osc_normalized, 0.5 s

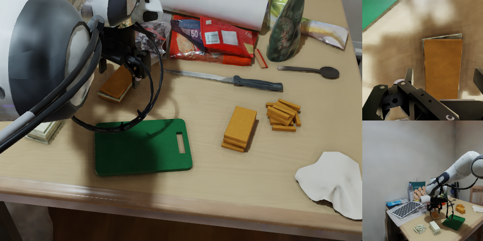R 750 -61 32, 1 0 -100, 42 91 0, 83. Camera 22 -199 743, 66 -1 -75, 7 -99 8

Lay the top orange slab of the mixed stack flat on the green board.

[-0.003, -0.006, -0.004, -0.007, 0.004, 0.037, 0.04]
